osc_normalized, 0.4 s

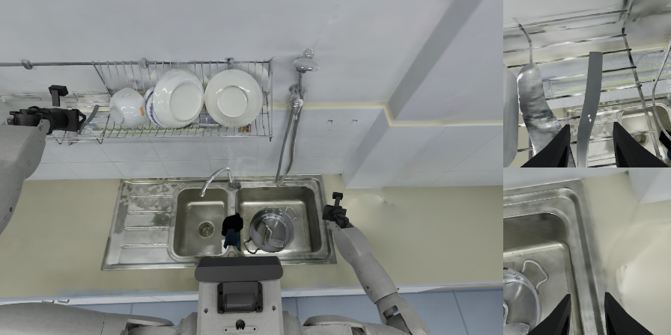R 544 -438 178, 63 -11 -77, -17 -99 0, 27. L 679 551 718, 68 -10 -73, -14 -99 1, 35. Camera 44 -11 1518, 48 -3 -88, -2 -100 2

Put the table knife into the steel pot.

[0.000, 0.000, 0.000, 0.000, 0.000, 0.000, 0.38, 0.040, -0.006, -0.045, 0.006, 0.019, -0.004, 0.21]
